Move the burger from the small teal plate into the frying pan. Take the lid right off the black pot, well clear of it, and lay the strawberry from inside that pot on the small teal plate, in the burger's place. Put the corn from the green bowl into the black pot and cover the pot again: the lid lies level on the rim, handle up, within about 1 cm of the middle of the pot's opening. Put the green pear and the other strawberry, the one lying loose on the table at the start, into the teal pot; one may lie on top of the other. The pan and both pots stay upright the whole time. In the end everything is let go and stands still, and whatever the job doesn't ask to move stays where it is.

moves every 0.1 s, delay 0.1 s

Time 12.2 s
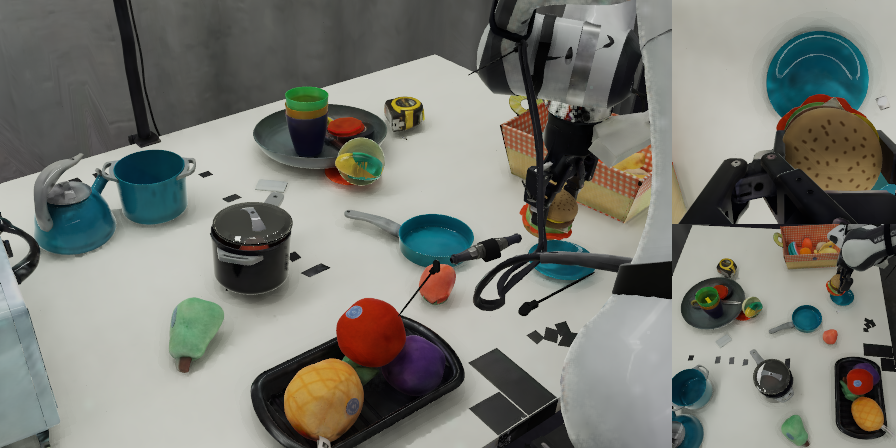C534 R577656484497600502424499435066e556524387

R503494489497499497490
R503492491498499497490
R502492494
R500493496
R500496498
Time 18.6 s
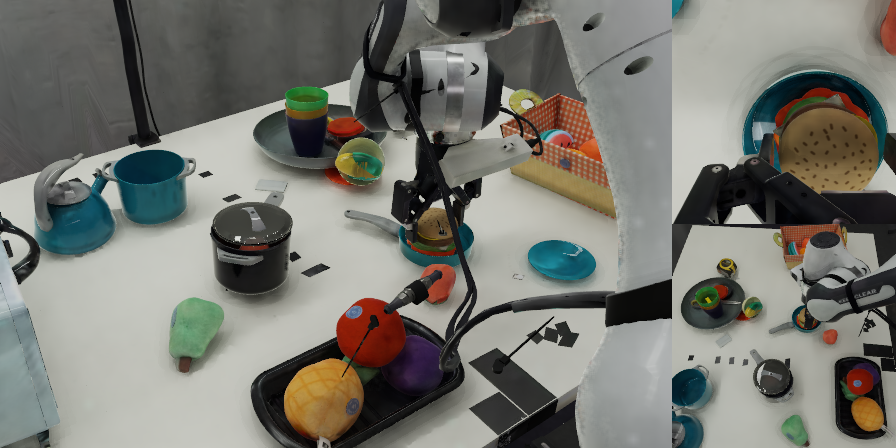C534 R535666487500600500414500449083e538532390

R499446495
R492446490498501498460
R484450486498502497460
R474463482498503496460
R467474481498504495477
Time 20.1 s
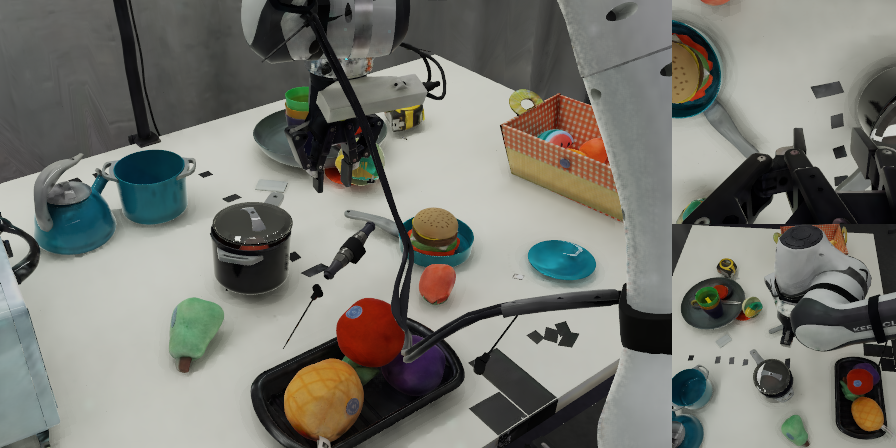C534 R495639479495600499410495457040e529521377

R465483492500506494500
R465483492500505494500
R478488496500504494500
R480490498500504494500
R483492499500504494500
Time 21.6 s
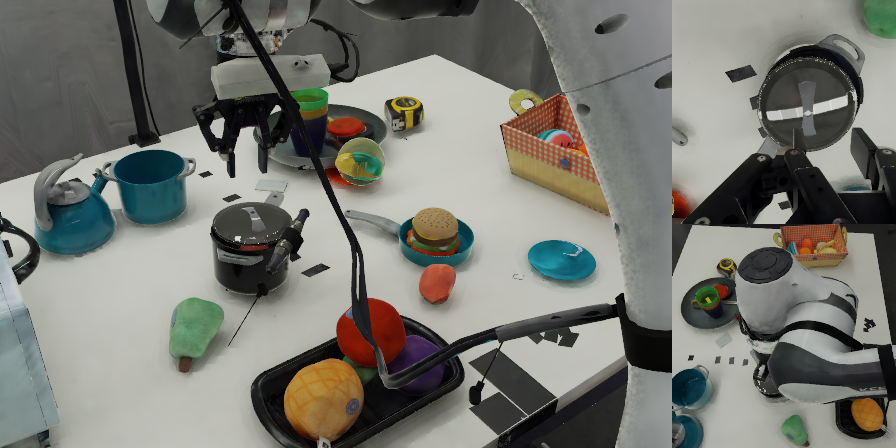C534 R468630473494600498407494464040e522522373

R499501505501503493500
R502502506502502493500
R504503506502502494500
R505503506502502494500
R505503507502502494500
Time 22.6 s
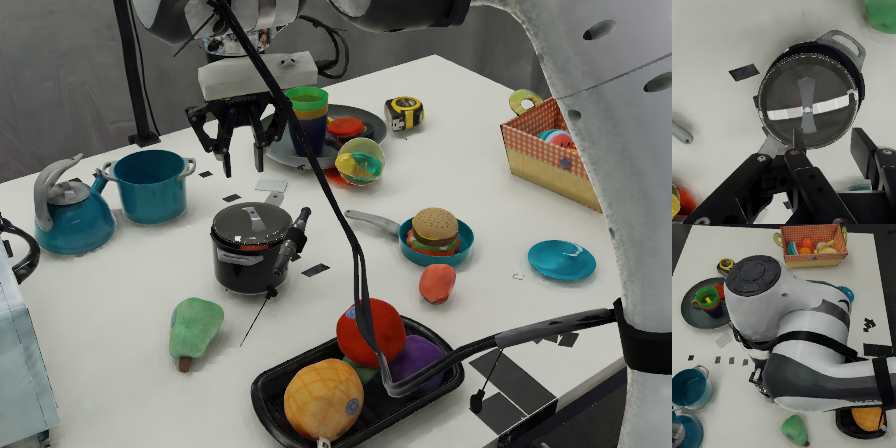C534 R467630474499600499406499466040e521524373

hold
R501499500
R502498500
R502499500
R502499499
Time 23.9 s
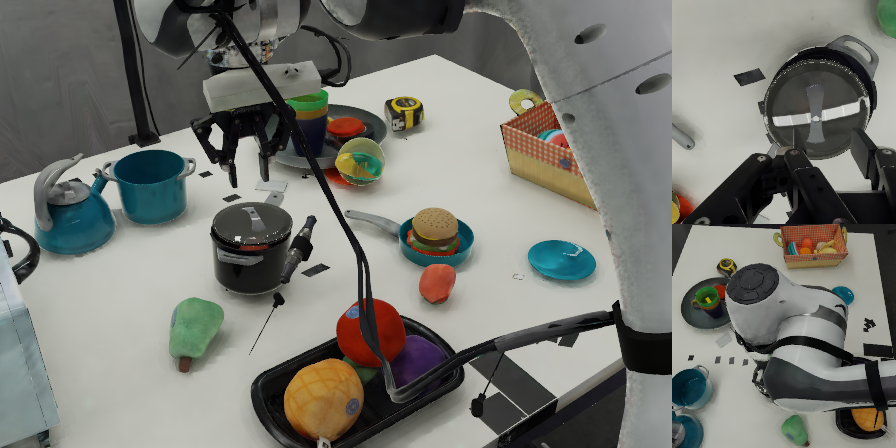C534 R469635473502600498407501464040e520526374

R499535501501497502500
R497528501501497503500
R497523501500498503500
R497515501500498503500
R497509501500498504500
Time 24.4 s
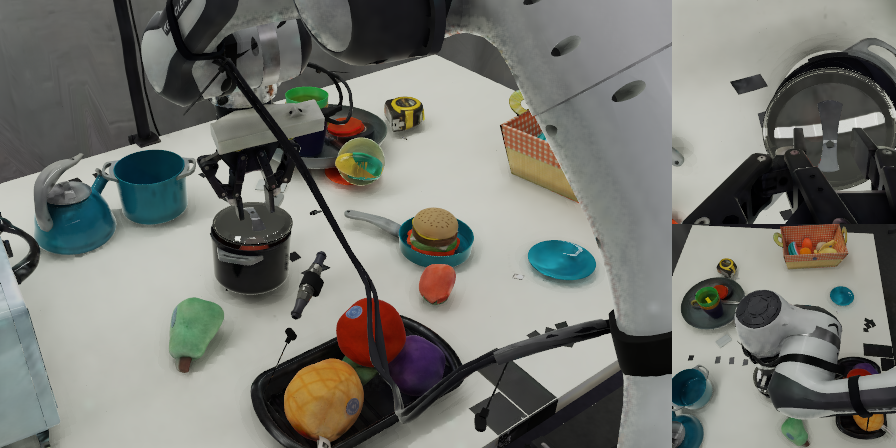C534 R470647473503600499407503462040e517530377

R496504501500498504500
R496502501500498504500
R496502501500498504460
R496501501500499504460
R497502500500499503462
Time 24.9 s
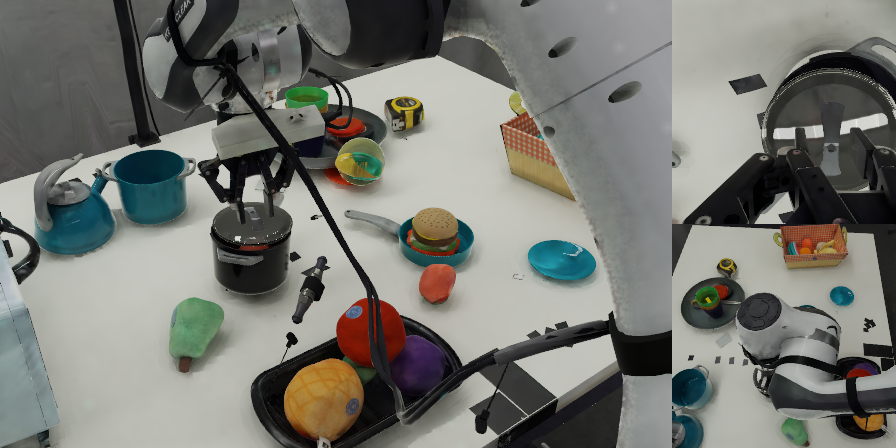C534 R470648473503600500408502461029e517531377

R498501499499500503480
R499501498499500502488
R499501497499500502488
R498495497499500501488
R498489497
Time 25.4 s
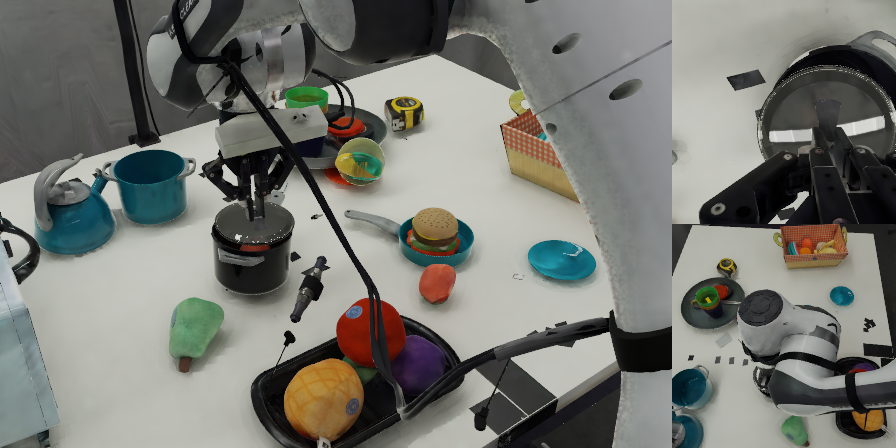C534 R470648474501600500408501460012e518531378

R498478497
R499467497
R500468497
R501474496
R503483496
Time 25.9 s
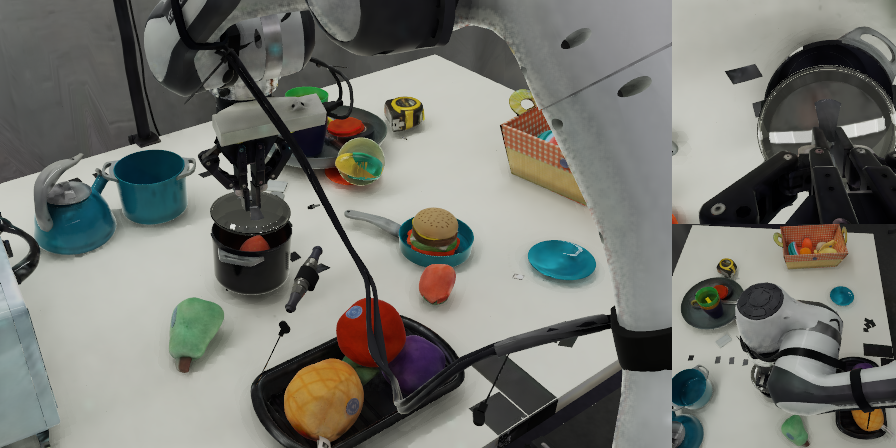C534 R468643474499600500408499460012e519529377

R504490496
R505494496
R505494496
R504494497
R503494498
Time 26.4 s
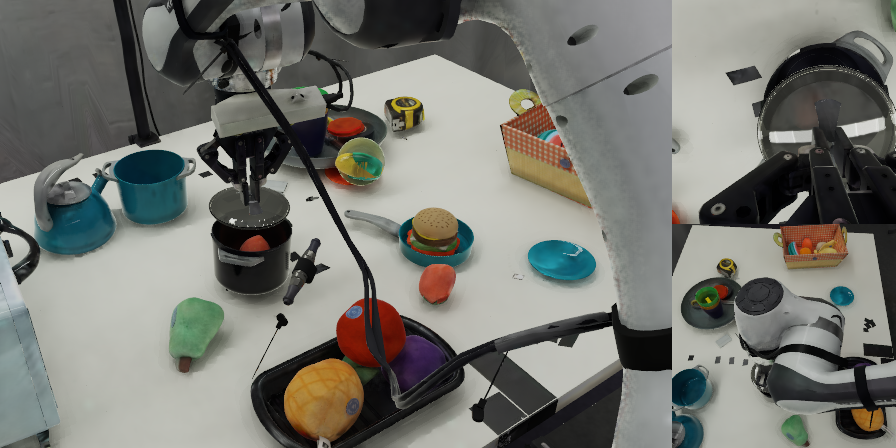C534 R468641474499600499408499460012e520528376

R503495500
R502497500
hold
hold
hold
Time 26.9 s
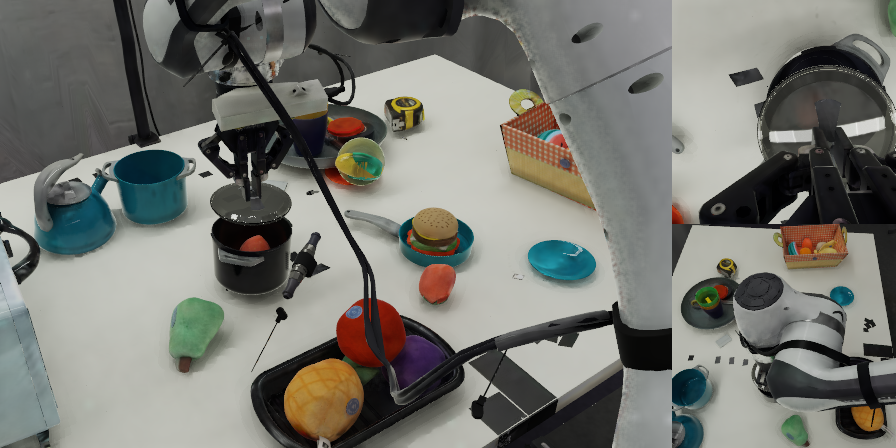C534 R469640473499600499408499461012e520527376

hold
hold
hold
R501500502
R501500502
hold
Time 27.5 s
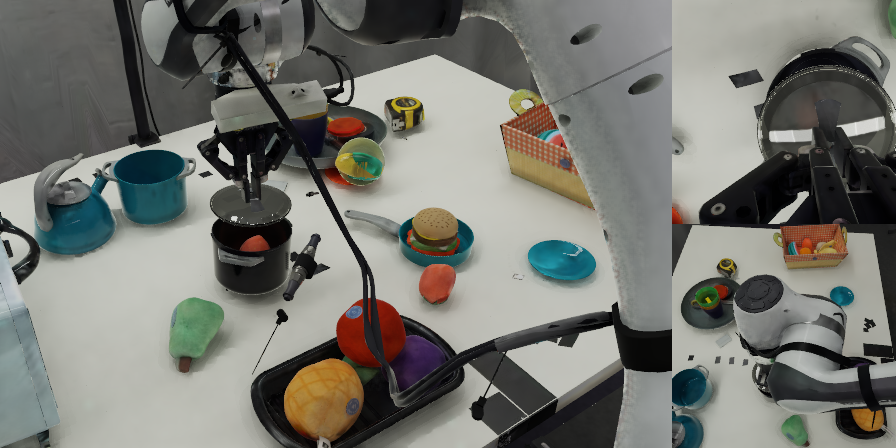C534 R469640473500600499408500460012e520527375

R511496500
R522491498
R535492496
R543494494
R547498491
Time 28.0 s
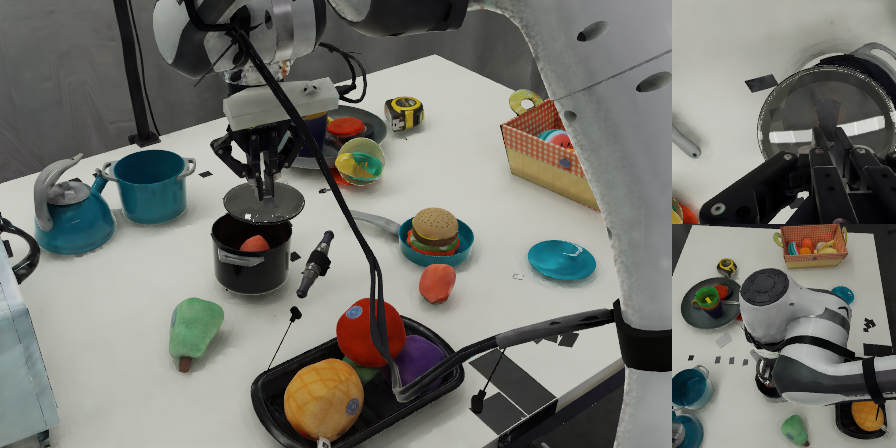C534 R475639473502600499408501462012e521525375

R548502490
R547507490500498502490
R545510490501498502490
R542515491501498502490
R540518491501497502490
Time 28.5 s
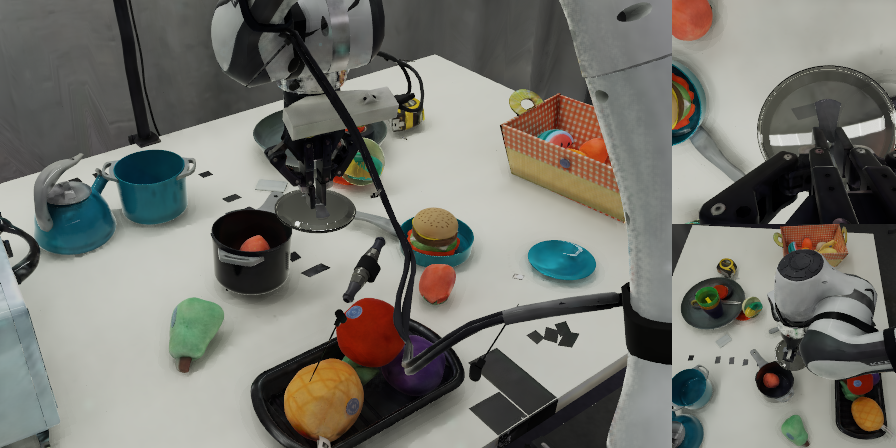C534 R493642471502600499407501463012e528519373

R536524492500497502490
R532528494500498502490
R525533496500498503490
R518536498500498503490
R508530500500498504490
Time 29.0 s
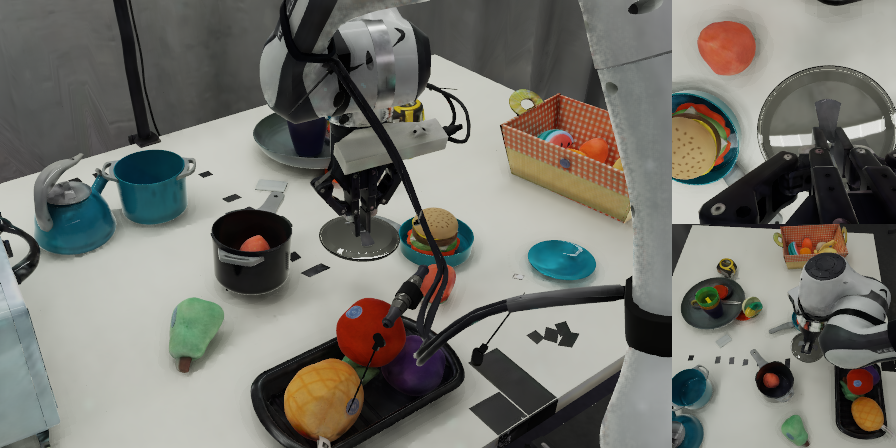C534 R508651467503600499408503462012e531518374

R501531503500499504490
R497530505500499504490
R496530506500500504490
R496526506500500505490
R495524507500500505490
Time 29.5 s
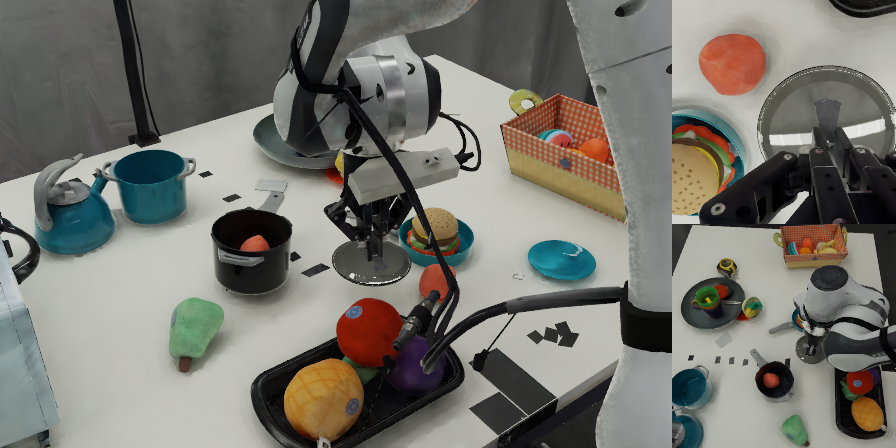C534 R511660465504600499408503461012e530521377

R494521507500500505490
R493518508500500505490
R493517508501500504490
R493514509501500504490
R493515509500500504490
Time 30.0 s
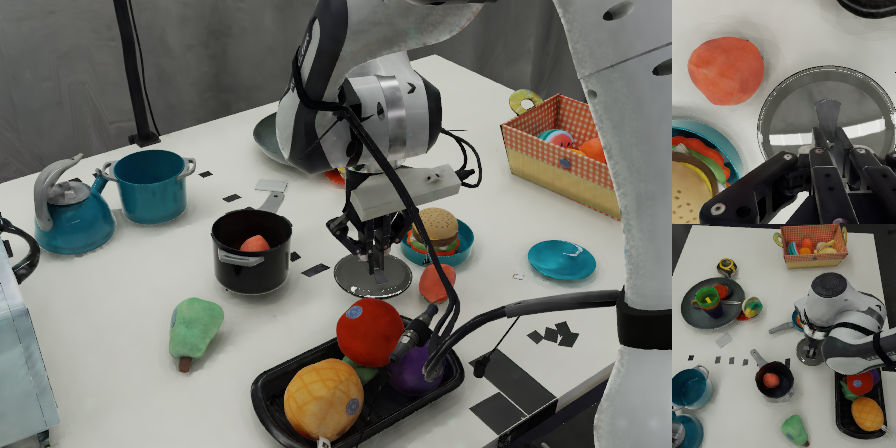C534 R511665465504600499408503461012e530523379

R493516508500500504490
R492515509500500505490
R492513509500500505490
R492510510500500505490
R493508510500500504490
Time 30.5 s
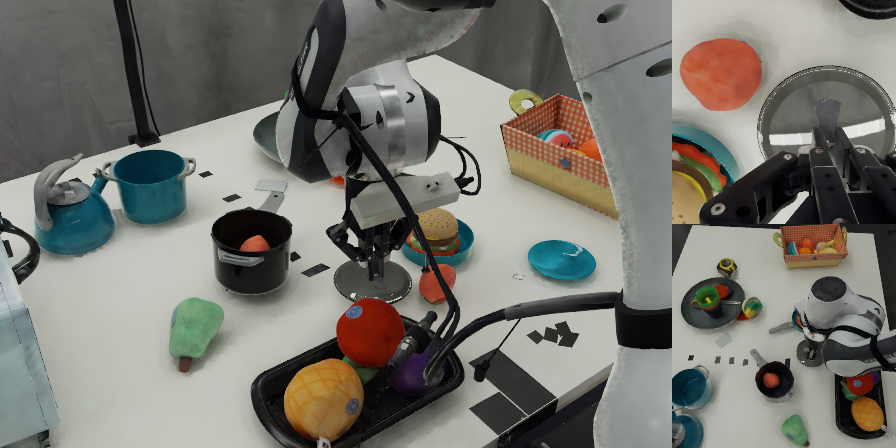C534 R511668465504600499408503461012e529524380

R493507510500500504490
R493508510500500504518
R494507508500500504518
R496506506500500502518
R498504504500500501507
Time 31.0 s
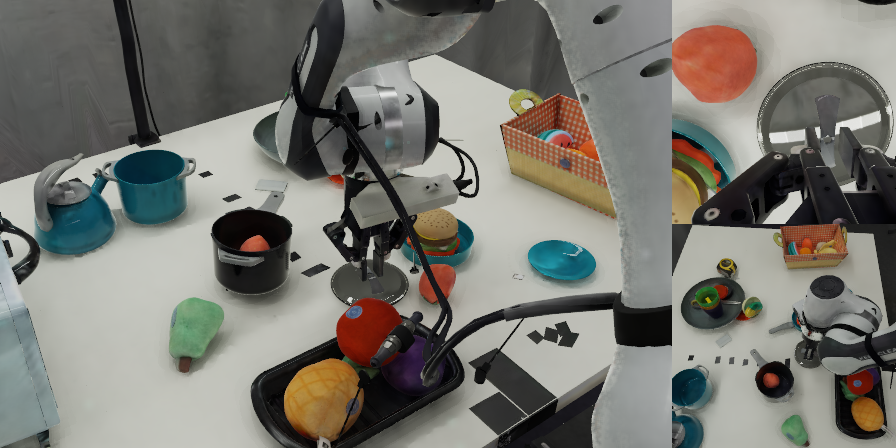C534 R510669467501600499408500461026e529526381

R498501501
hold
R499498498
R500498498
R501498498
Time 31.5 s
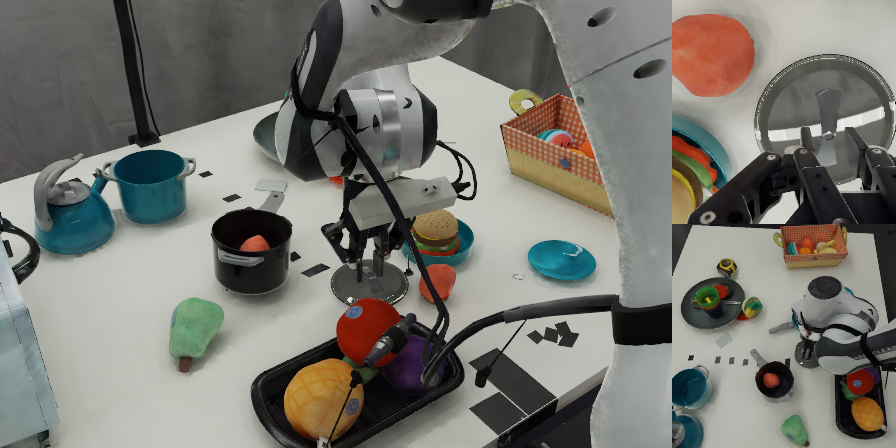C534 R509670468500600499408500461030e529527382

R501498498
R501498498
R501498498
R501498498
R501498498
R501498498
R501484498
R501470498
R497458498500500500518
R494450496499499499518
R486451494499499499516
R481455494499498498500
R474465496499498497500
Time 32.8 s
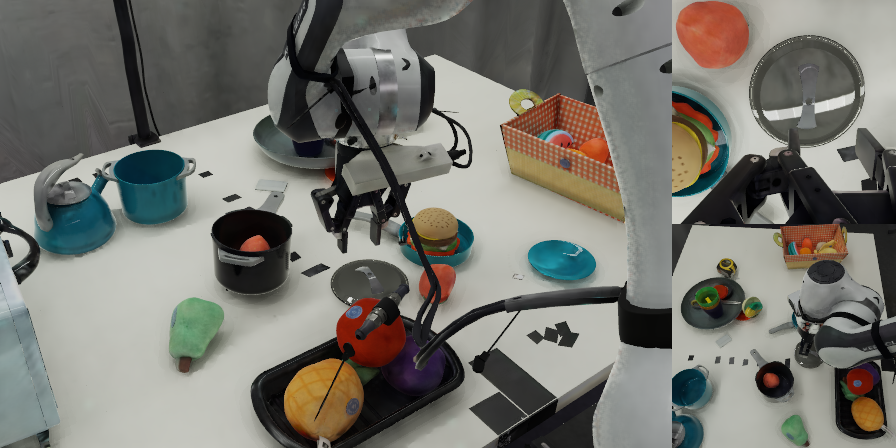C534 R505657469497600500408497460047e531521378

R470473498499498496500
R467482503500498495500
R465487506500499495500
R464492508500499495500
R462496510500499494500
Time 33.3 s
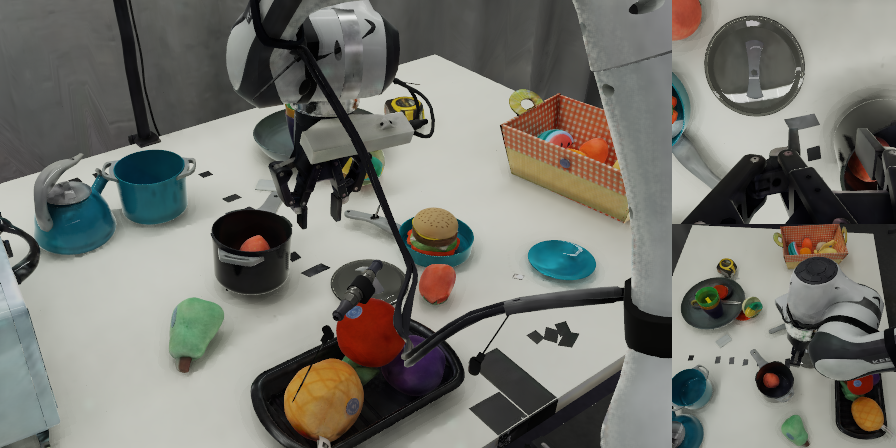C534 R491646468495600499410495457047e529519373

R464502512500499494500
R468506514500500494500
R474509514501500494500
R485509513501501494500
R489508512501501494500
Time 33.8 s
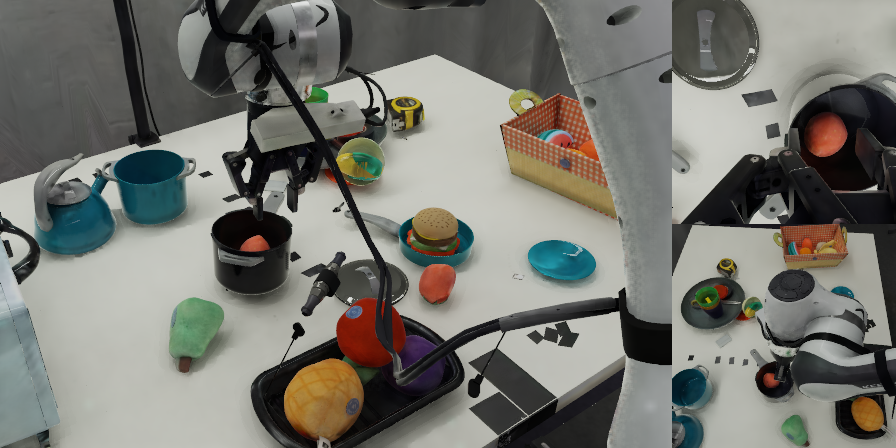C534 R476644469495600499411495455047e524522374

R491507511500501494500
R491505510500501495500
R491505510501501495500
R492506509501501495500
R493506508501501494500
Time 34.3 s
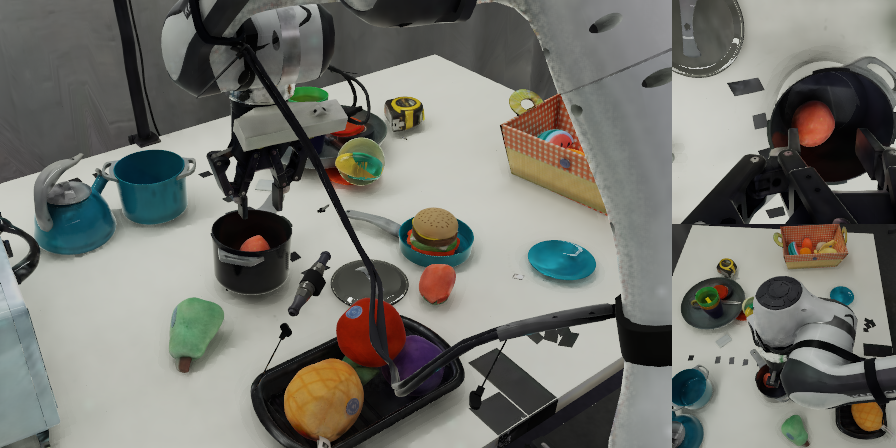C534 R472644470495600499411495454047e522525375

R493506508501501494500
R494506508501501494500
R497506508501501494500
R501507508501501494500
R503506508501501495500
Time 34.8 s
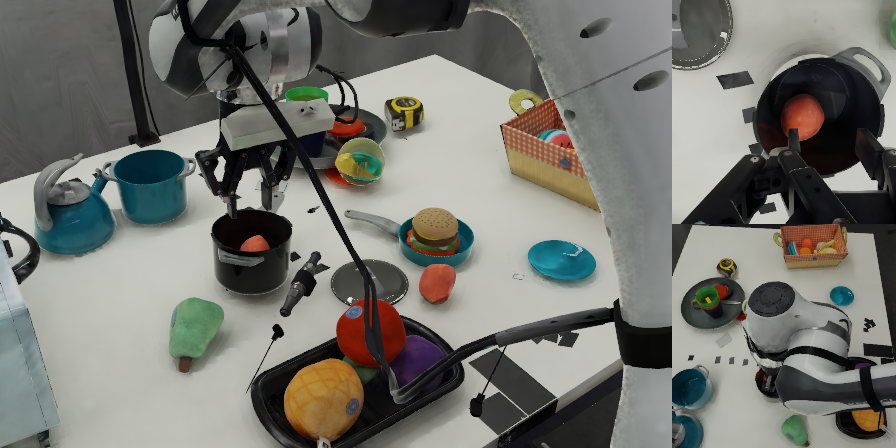C534 R468644471495600499412495454047e521526376

R504506508501501495500
R504506507501501495500
R503505507501501495500
R502504505500501497500
R501503503
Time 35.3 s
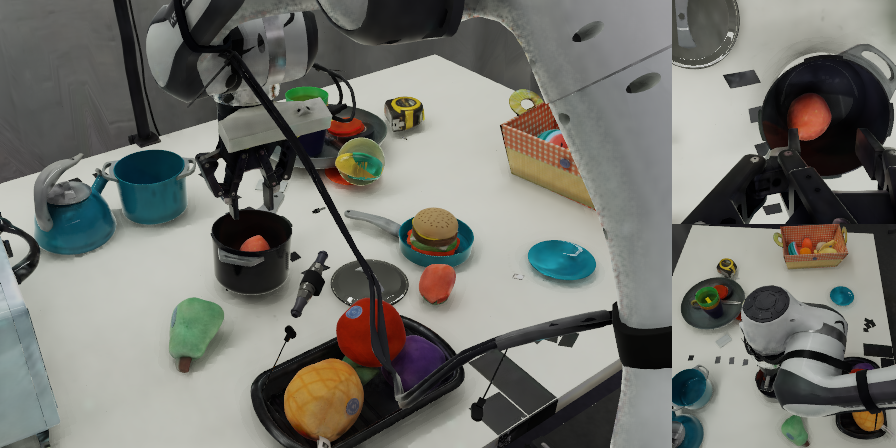C534 R469645472499600500411499454047e520528376

R500501502
hold
R501498499
R500498498
R500498498
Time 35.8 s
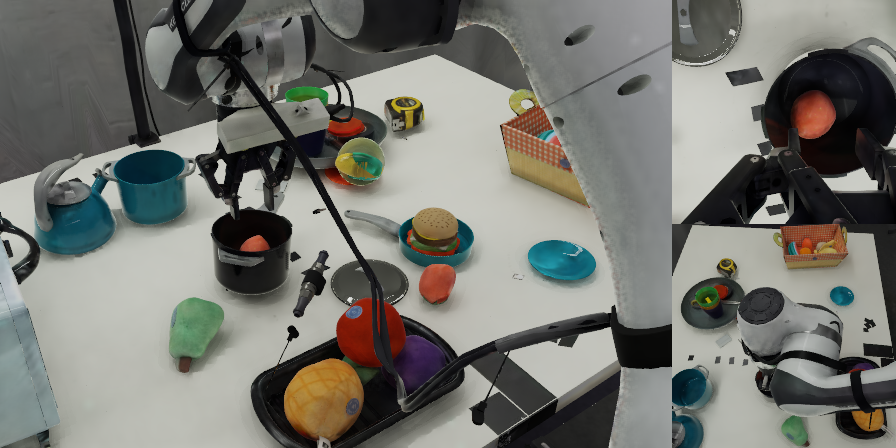C534 R469646473500600499411500455047e519529377

R500498498
R501498498
R501498498
R501498498
R501498498
R502506499507500498500
R503513499514499497500
R502518498515499497500
R503521494512499497500
R505518495507500498500
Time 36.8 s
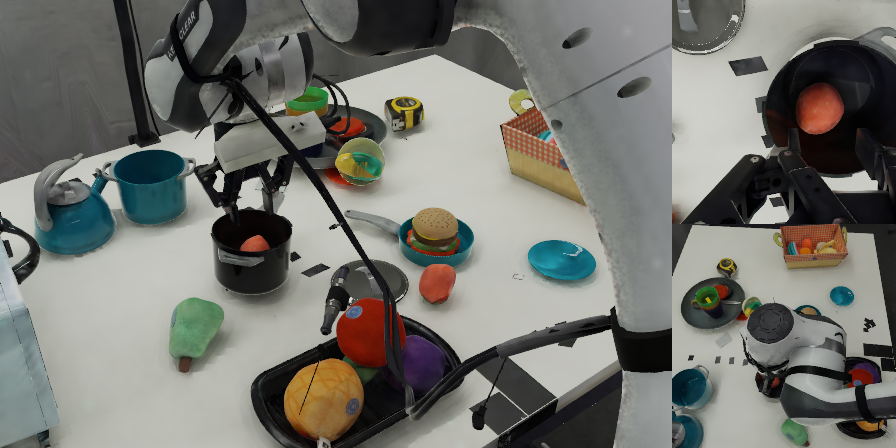C534 R468650474502600509411506454047e518529376

R506515500504500499500
R507515505503501500500
R506517508503501500500
R505521508
R503524508
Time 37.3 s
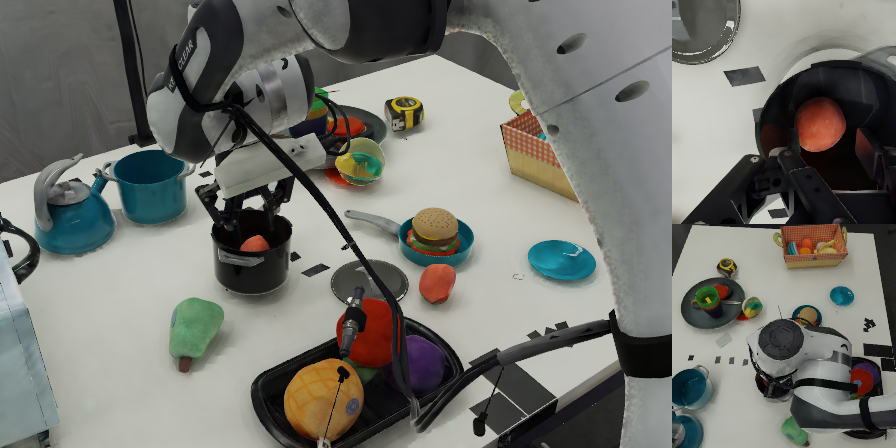C534 R469655472504599512411509454047e516530375

R502526508
R501525509
R500522509502500500493
R499519510502500501493
R497516510502500501494
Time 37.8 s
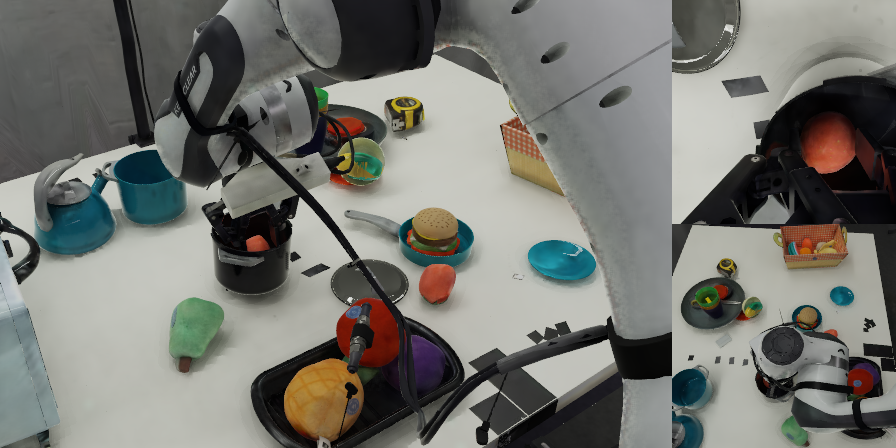C534 R471662472505599512412510454044e515533377

R497516510
R497513510
R497511509
R497510508
R497510507
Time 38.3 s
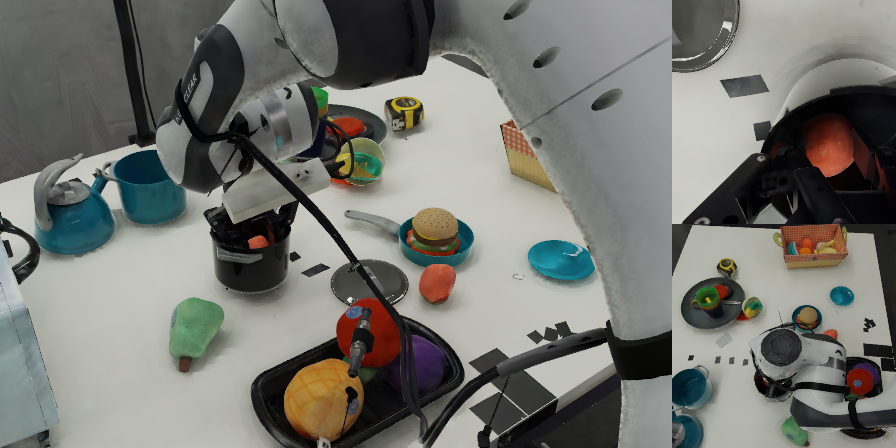C534 R471664473505599513412510454040e515535378

R497510507
R497510507
R498510506
R499509504
R499508502500500501460
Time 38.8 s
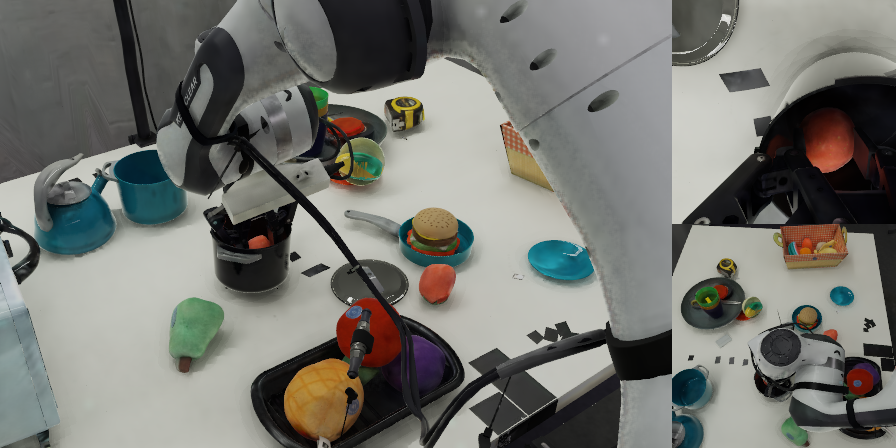C534 R470664475504599514412510454040e514536378

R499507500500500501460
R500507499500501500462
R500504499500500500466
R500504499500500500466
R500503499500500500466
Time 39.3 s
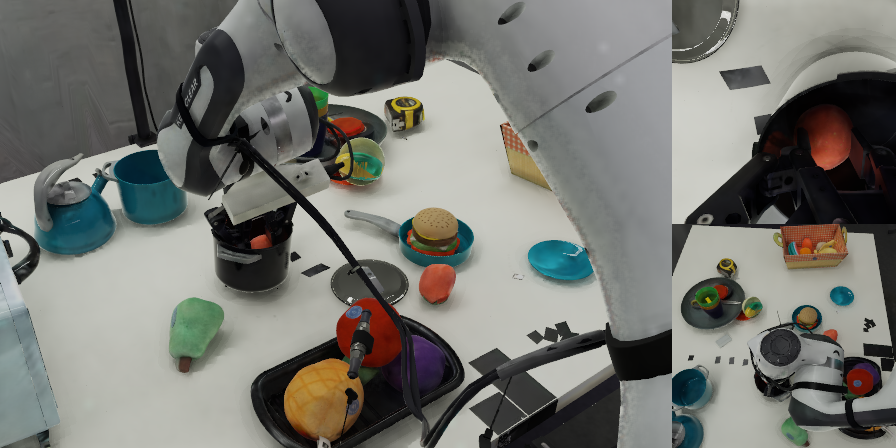C534 R470665475504599514412510454034e514536378

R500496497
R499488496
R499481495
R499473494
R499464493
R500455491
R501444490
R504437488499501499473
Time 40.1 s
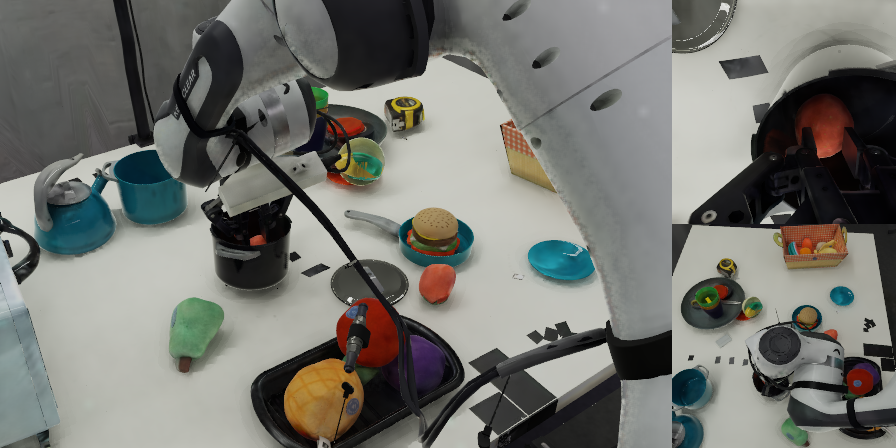C534 R469660476503599515412510454022e515534378

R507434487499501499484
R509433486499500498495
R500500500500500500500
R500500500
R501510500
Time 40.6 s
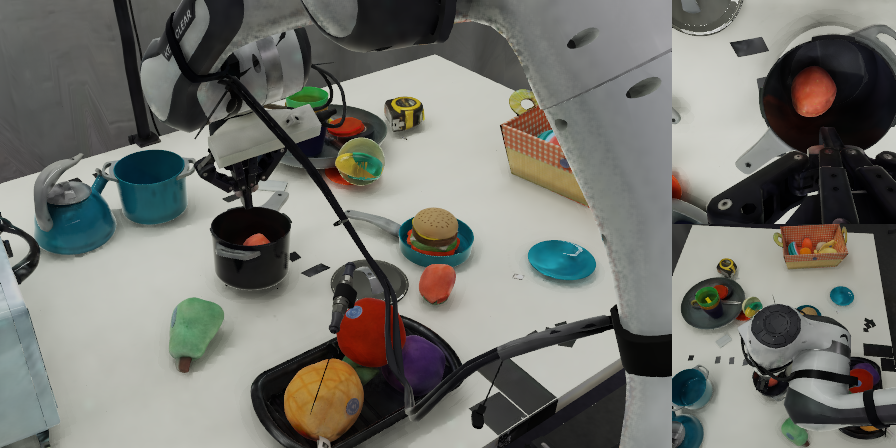C534 R467646477501599515411508455000e518528374

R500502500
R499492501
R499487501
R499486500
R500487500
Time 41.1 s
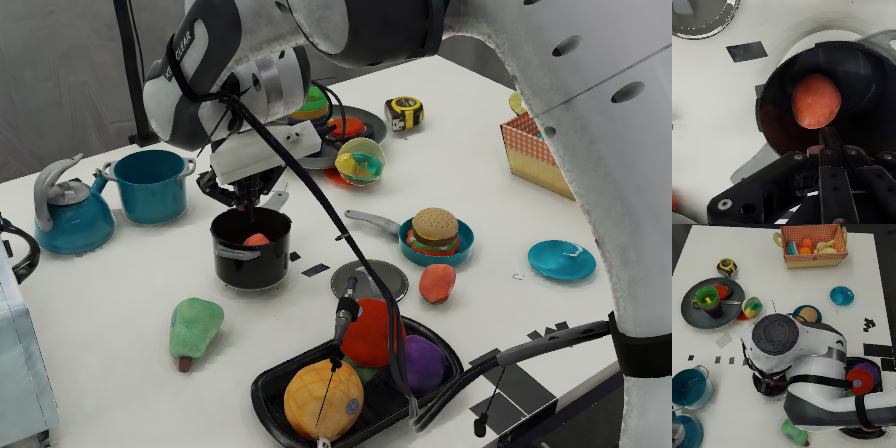C534 R467651477502599515411509455000e516530376

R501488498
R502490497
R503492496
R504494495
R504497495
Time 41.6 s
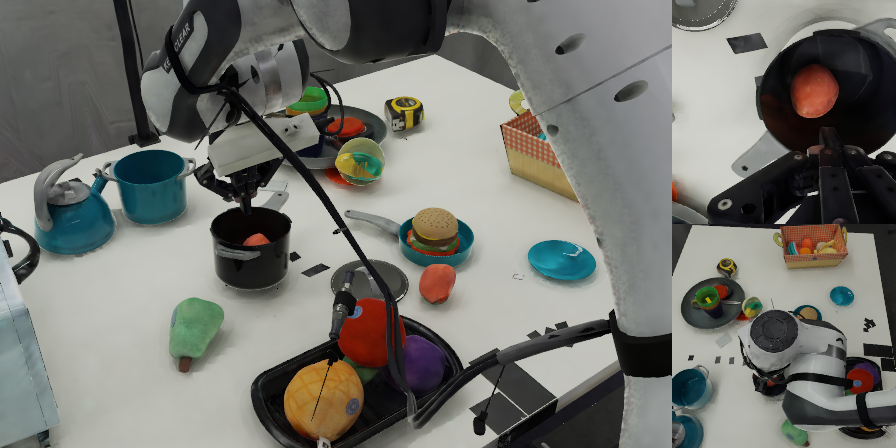C534 R466648478501599516411508455000e517530375

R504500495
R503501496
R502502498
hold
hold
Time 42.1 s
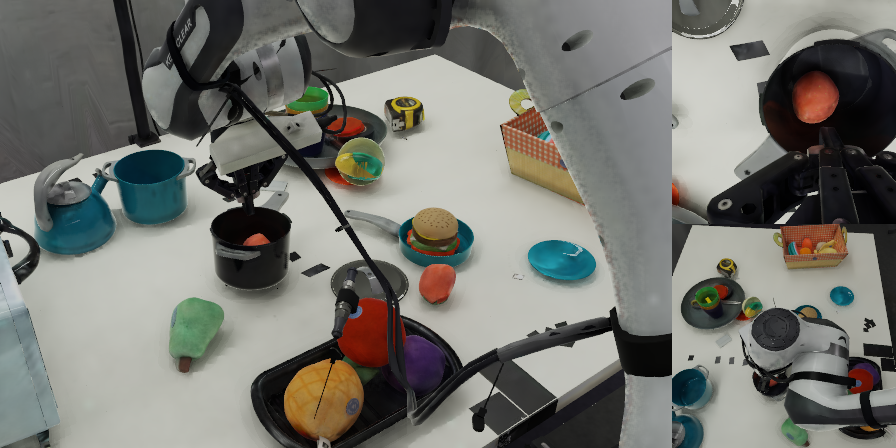C534 R467648477502599515411508455000e517529375

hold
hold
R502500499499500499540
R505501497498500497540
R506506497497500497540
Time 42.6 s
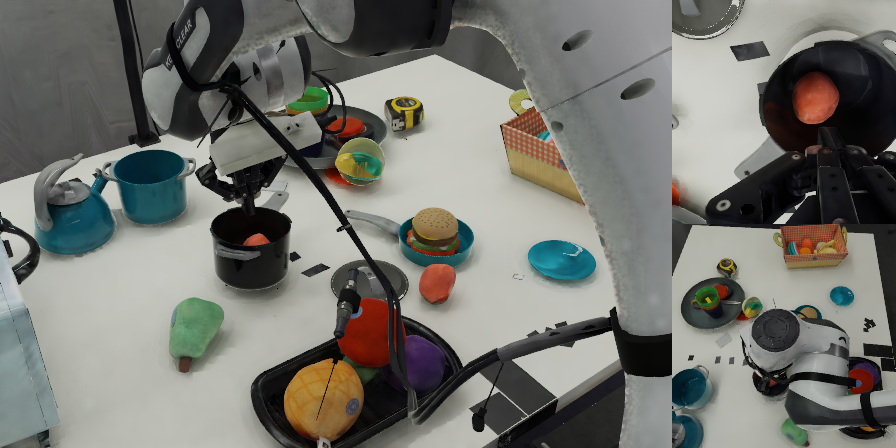C534 R467648476502599515411509454010e517529375

R506510498497500497531
R504514501498500498518
R503518503499500498505
R502523505
R500526506
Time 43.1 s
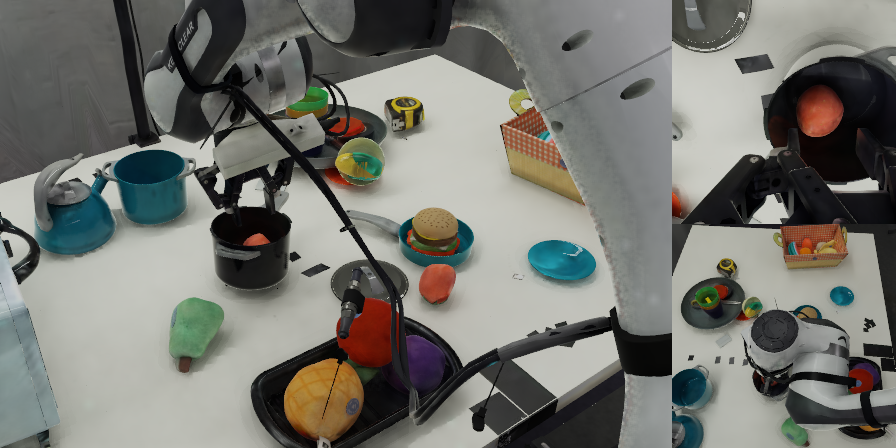C534 R469650475505599512411510454048e517529375

R499528508
R497528510
R496527512
R496525513
R495522513
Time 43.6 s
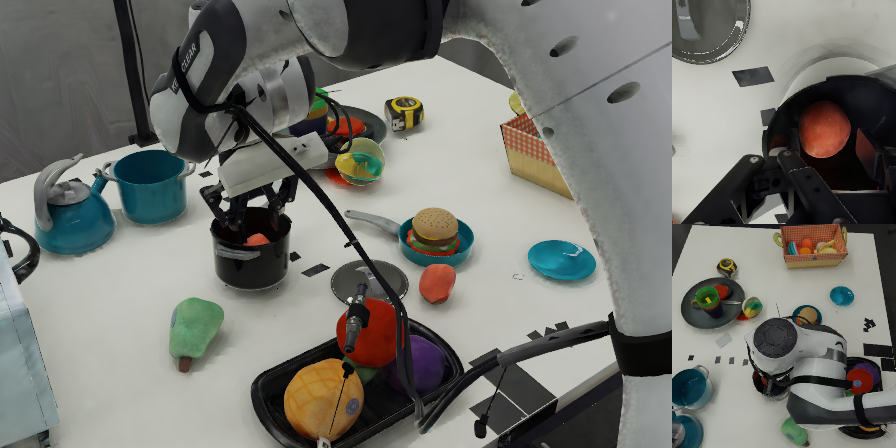C534 R471656474506599511412510454048e516532377

R495520513501500501493
R494519513501500501493
R494516513501500501493
R494516512
R494517512
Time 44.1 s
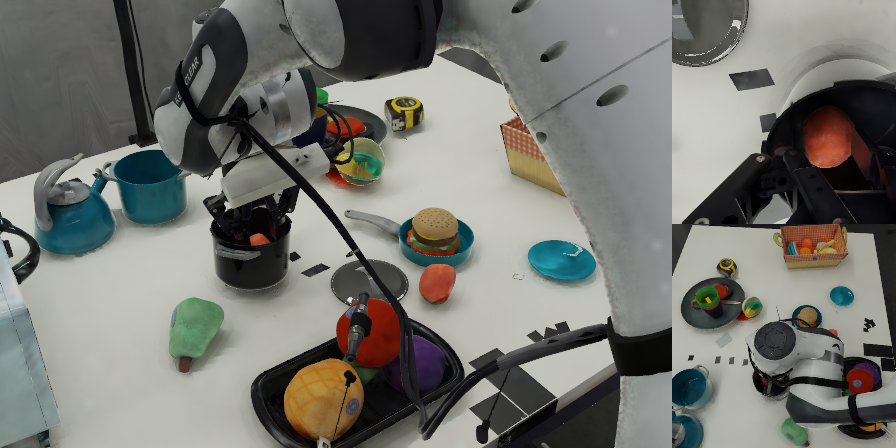C534 R471660474506599511412510454041e516534378

R494516511
R494514511
R494512511
R494510511
R494510511
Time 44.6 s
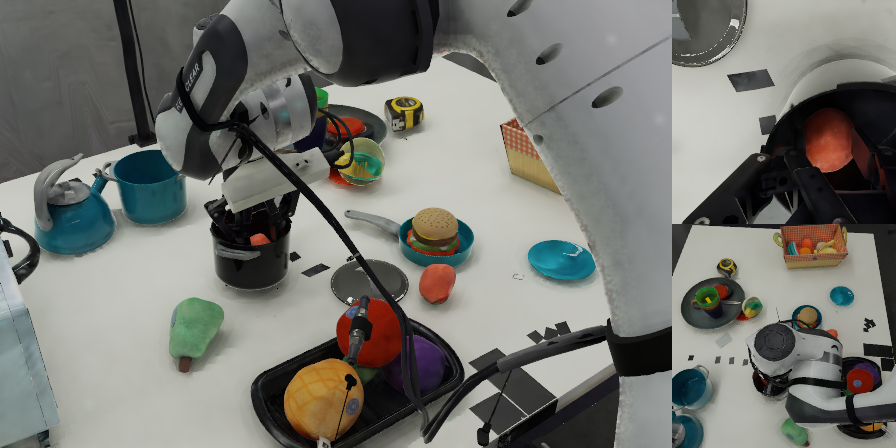C534 R471662475506599511412510454041e516535379

R494509510
R495508507
R497505504
R498502501
hold
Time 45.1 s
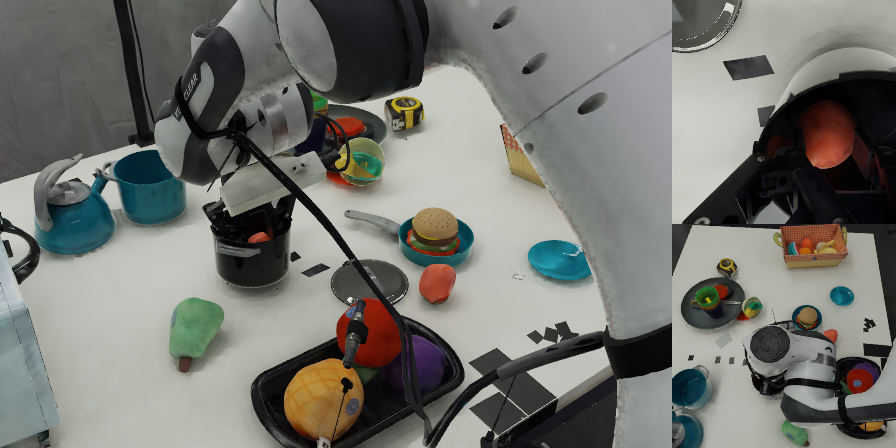C534 R470664478506599512412511454040e515539380

R500500497
R500500497
R500500497
R500500497
R500500497
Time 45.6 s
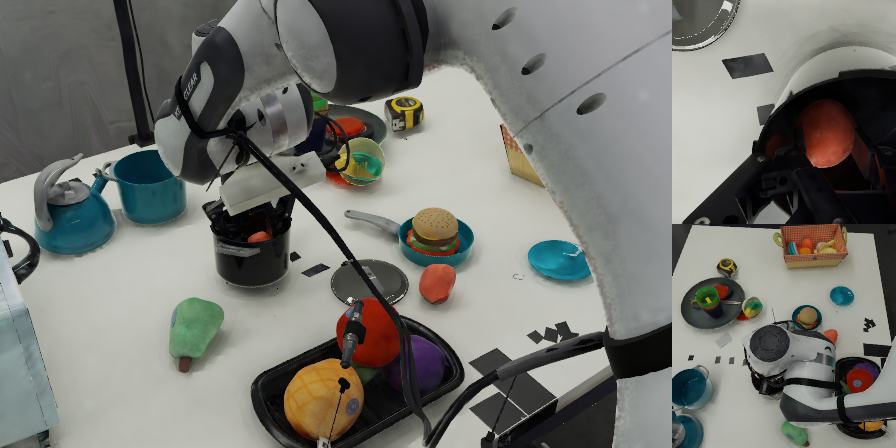C534 R470664478505599512411510455040e515539381

R500500497
R501500497
R501500497
R501500495
R502500493
R502500490
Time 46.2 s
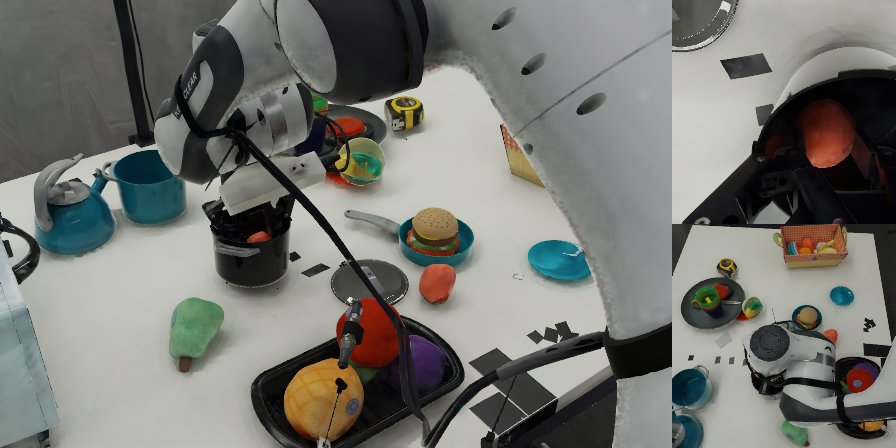C534 R470664478505599512411510455040e515539381

R503500488
R503499488
R503499488
R503499489
R502499490
R502499490
R502499491
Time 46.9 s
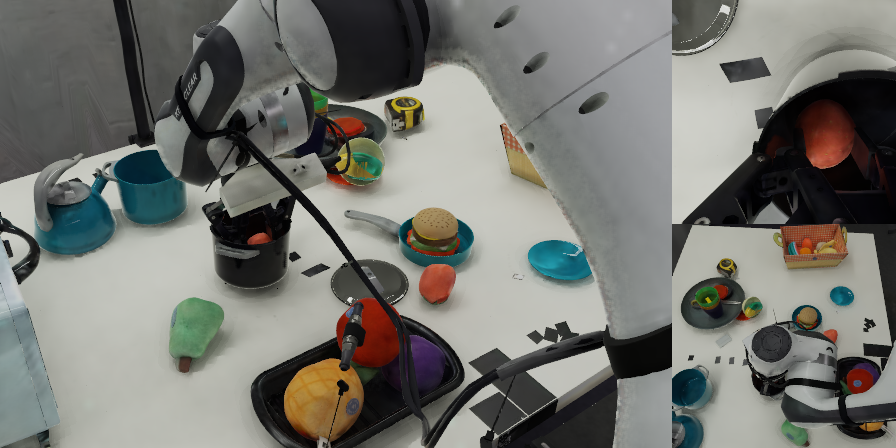C534 R470664477505599512411510455040e515538380

R502499494
R502499497
R502499499
R502499500
R502499501
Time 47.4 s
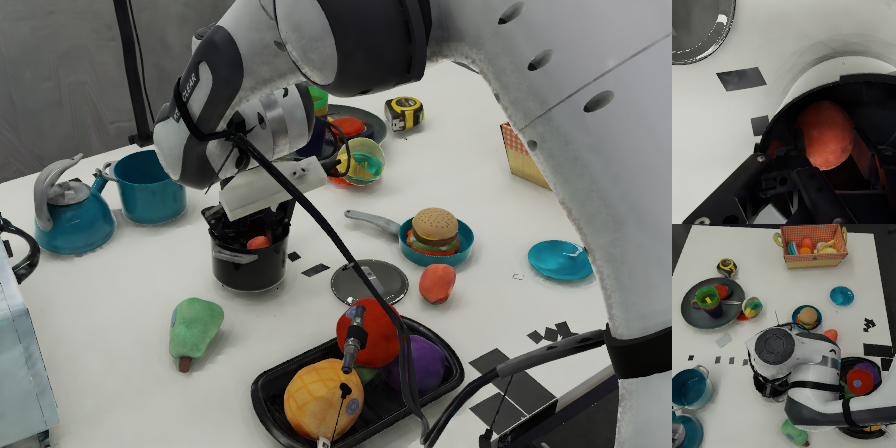C534 R470665475505599511412510454040e515537379

R502499501
R501499502
R501499502
R501499502
R501499502
R501499502
R501499502
R501499502
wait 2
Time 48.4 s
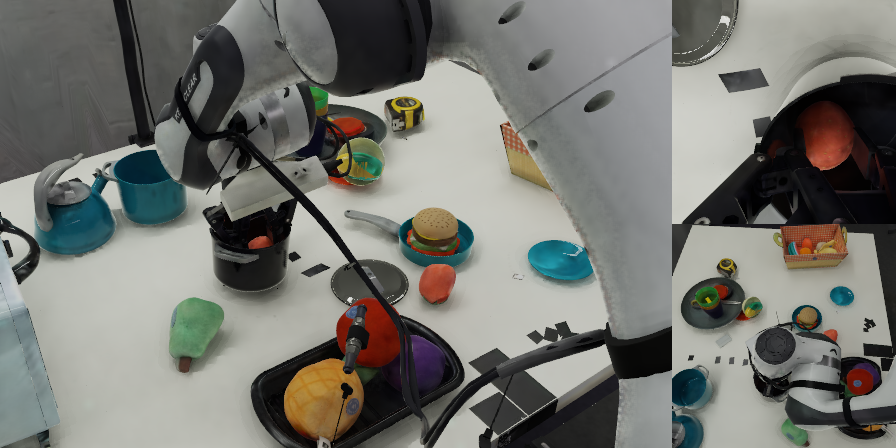C534 R470665475505599512411510455040e515537379

hold
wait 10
R499499501500500500460
R499499500500500500460
R499499500500500500462
R500500500500500500466
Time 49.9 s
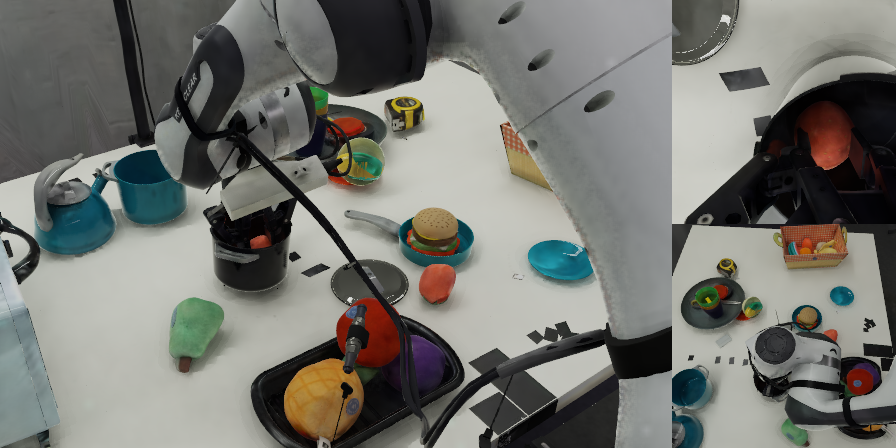C534 R470664475505599512411510455034e515537379

R500500500500500500466
R500500500500500500466
R500492499
R499484498
R499477497
R500472495
R501469494
R503468493
